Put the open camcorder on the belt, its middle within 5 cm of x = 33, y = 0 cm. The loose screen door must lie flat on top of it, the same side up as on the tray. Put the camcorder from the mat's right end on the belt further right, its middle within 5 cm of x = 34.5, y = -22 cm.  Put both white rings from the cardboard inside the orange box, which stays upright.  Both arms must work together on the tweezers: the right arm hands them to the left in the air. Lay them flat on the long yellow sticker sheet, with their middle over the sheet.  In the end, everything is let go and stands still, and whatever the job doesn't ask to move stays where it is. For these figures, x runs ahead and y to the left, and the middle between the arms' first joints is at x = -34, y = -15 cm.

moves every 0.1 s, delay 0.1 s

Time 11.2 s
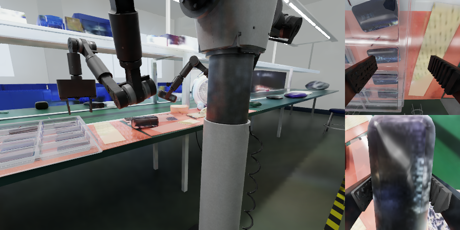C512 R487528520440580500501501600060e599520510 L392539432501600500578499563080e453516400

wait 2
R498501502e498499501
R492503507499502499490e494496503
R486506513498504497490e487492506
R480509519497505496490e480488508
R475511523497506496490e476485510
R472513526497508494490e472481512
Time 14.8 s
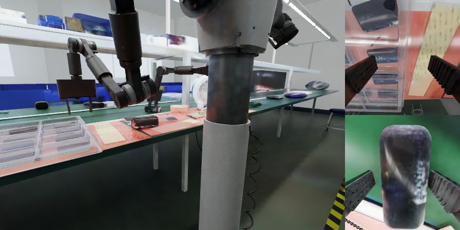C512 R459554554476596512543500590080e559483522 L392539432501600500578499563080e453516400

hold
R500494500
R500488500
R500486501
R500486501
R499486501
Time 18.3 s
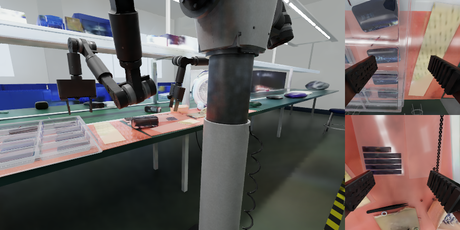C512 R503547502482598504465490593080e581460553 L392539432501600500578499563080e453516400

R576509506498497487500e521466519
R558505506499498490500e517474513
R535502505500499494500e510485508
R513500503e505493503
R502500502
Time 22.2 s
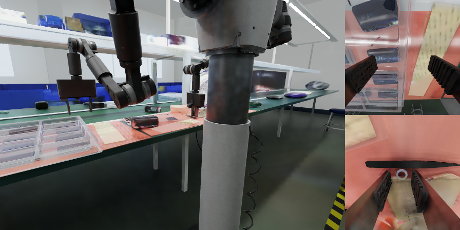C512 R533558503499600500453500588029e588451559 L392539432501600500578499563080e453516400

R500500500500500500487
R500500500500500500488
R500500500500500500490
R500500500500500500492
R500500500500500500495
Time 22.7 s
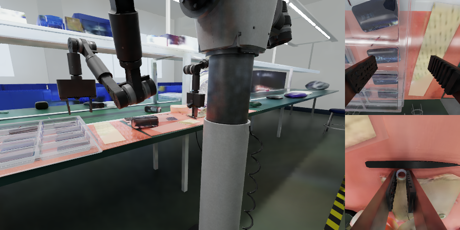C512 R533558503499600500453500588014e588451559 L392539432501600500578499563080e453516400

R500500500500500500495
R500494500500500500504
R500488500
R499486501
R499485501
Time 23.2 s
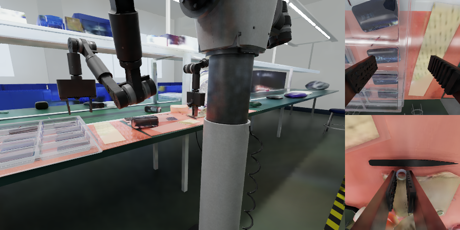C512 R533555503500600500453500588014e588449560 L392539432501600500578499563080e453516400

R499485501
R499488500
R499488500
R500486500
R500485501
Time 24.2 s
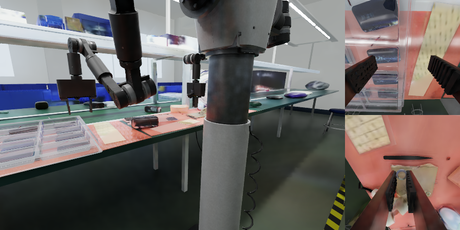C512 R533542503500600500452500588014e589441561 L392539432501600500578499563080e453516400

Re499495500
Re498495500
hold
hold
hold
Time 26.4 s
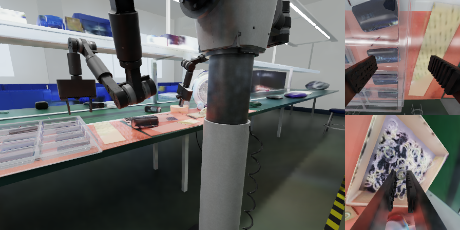C512 R512548549478594527457466584019e594435563 L392539432501600500578499563080e453516400

R500500500500500500507
hold
hold
hold
R500494500
R500488500
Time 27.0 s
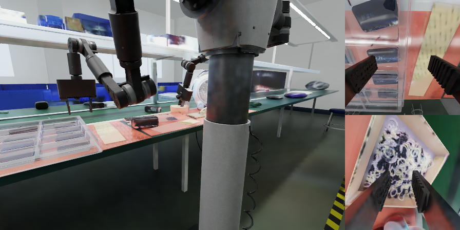C512 R512548549478594527457466584031e594435563 L392539432501600500578499563080e453516400

R500485501
R500485501
R499485501
R499485501
R500485500
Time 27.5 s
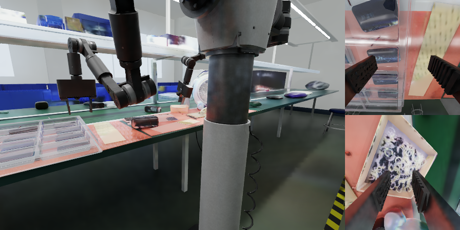C512 R513542549478594527457466584031e595431564 L392539432501600500578499563080e453516400

R499488500
R499494501
hold
hold
hold
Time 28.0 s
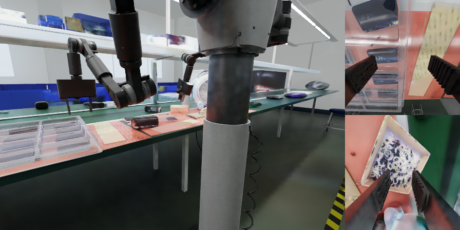C512 R512538549478594527457466584031e596428564 L392539432501600500578499563080e453516400

R503501497499502500500e501499500
R512501490498506500500e502497501
R522501482496511500500e504495501
R529501477495514500500e505493502
R532501478496514500500e506493502
R527500482497512500500e505494501
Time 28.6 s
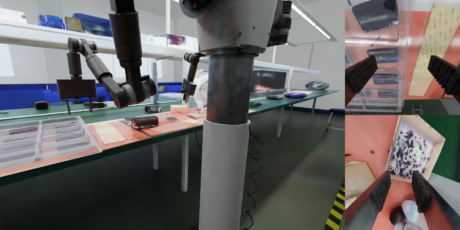C512 R522538541482595524473472592031e597426564 L392539432501600500578499563080e453516400

R518500488498507499500e503496501
R507500496e501498500
hold
hold
hold
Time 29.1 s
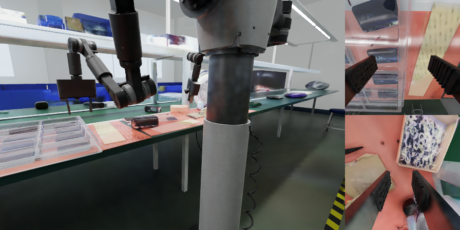C512 R528538537485596523481474595031e599425565 L392539432501600500578499563080e453516400

hold
R501501500499503500500e502501501
R504504499497509501500e504505502
R509509499494517501500e508508503
R513512499492524501500e511511504
R515514499491529501500e514514505
R517516498490533500500e516516505
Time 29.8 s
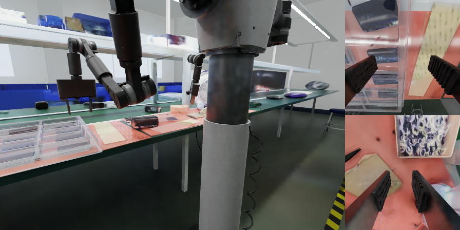C512 R533542536490598518511484598031e602428566 L392539432501600500578499563080e453516400

R518516498490535499500e517517505
R518515498491533499500e517515504
R517514498492531499500e516513503
R515512499493527498500e514512503
R510509499495519498500e510509502
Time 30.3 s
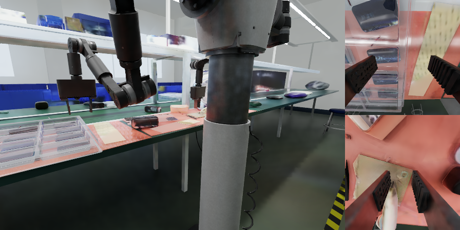C512 R542549535498600504567498574032e609436568 L392539432501600500578499563080e453516400

R506506500497511499500e506506501
R503502500499504500500e503502500
hold
hold
hold
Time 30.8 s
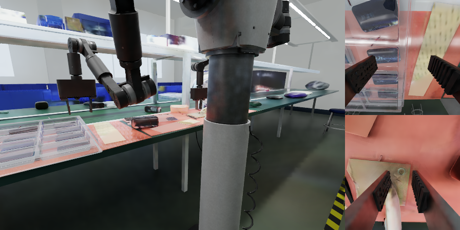C512 R544551535500600500577500564032e612438568 L392539432501600500578499563080e453516400

hold
R500504499
R501508499
R501511499
R501514499
R501515499
R501509499
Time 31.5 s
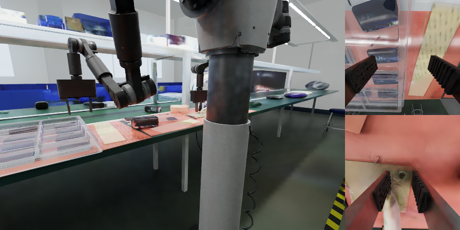C512 R544556534499600500577501564032e612441568 L392539432501600500578499563080e453516400

R500504500
R500502500500500500494
R500501500500500500494
R500500500500500500487
R500500499500500500487
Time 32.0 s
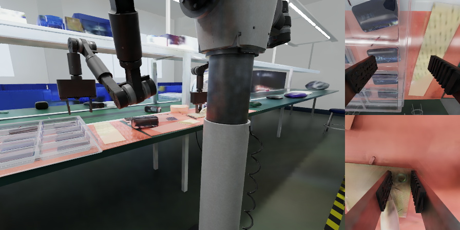C512 R544558535499600500577500563024e611442568 L392539432501600500578499563080e453516400

R500500500500500500488
R500500500500500500490
R500500500500500500492
R500500500500500500495
R500500500500500500495
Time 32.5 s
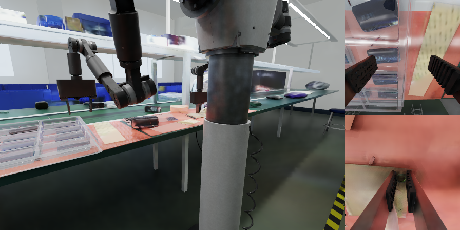C512 R544558535499600500577500563014e611442568 L392539432501600500578499563080e453516400

R500494500500500500504
R500488500
R500486500
R500485501
R499485501
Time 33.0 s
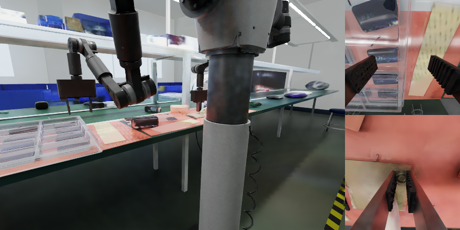C512 R545554534499600500577500563014e612440568 L392539432501600500578499563080e453516400

R499487501
R499488501
R500487501
R500486501
R500485501
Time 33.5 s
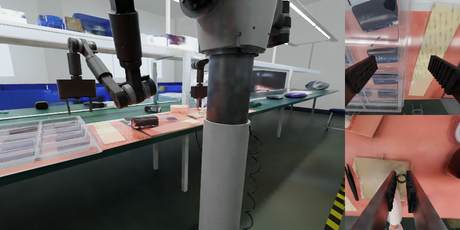C512 R545547534499600500577500563014e613436569 L392539432501600500578499563080e453516400

R499485501
R499487501
R499493501
hold
hold
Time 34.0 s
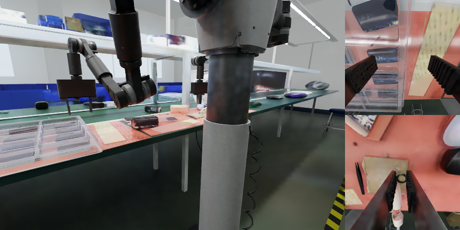C512 R544542534499600500577500563014e613432568 L392539432501600500578499563080e453516400

hold
R488500502503498501500e489500498
R463499505509495504500e467500493
R457498503510495505500e463500491
R476498498505497502500e479500495
R494499498
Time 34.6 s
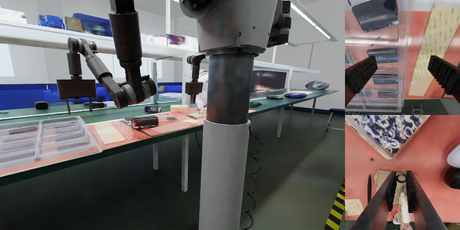C512 R533541536494599510574497567014e604432567 L392539432501600500578499563080e453516400

hold
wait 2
R484503509502501503500e492499498
R448506528509504510500e472497491
R424505539514504515500e457495485
R437500528511501512500e463495486
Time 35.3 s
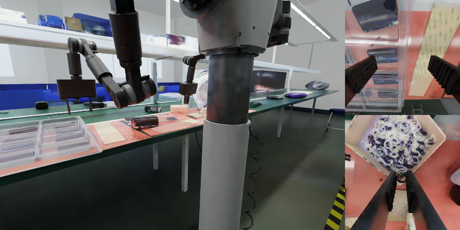C512 R517542544485597520577499564014e597432564 L392539432501600500578499563080e453516400

R472499511505500504500e482498492
R494500501
hold
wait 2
R500506499
R501512497
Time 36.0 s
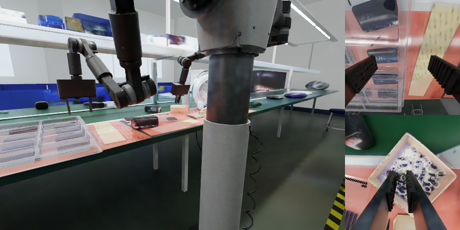C512 R505542549478594527577500564014e589431561 L392539432501600500578499563080e453516400

R501509498
R501509498
R501511498
R501510497
R501505498500500500518
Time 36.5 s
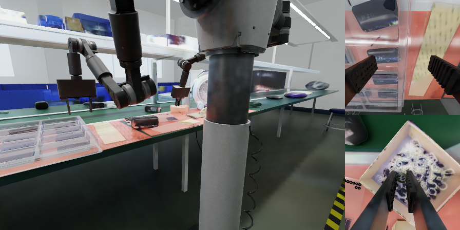C512 R506547548478594527577500564014e588434561 L392539432501600500578499563080e453516400

R500501500500500500518
R500500500500500500507
hold
hold
hold
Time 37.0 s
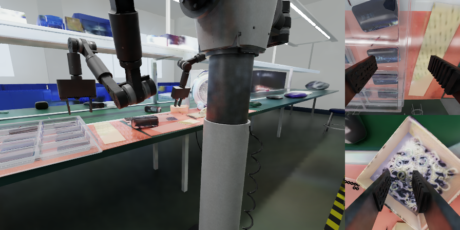C512 R506548548478594527577500563032e588434561 L392539432501600500578499563080e453516400

R500494501
R500488500
R500486500
R500485501
R499485501
R499485501
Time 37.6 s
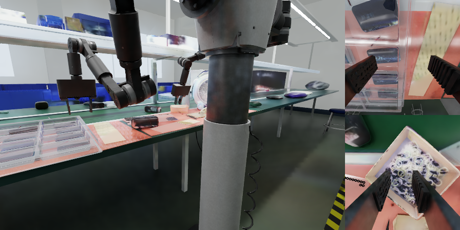C512 R506543548478594527578500563032e588431561 L392539432501600500578499563080e453516400

R499485500
R499488501
R499494501
hold
hold
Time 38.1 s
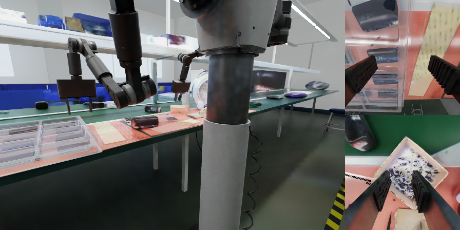C512 R506538548478594527578500563032e589427561 L392539432501600500578499563080e453516400

hold
Le500500500
L502500502499498500500e501501499
L505501503499496501500e502502499
L507502504499496502500e504503498
L511503505498494501500e505503497
L513502507497493502500e505503498
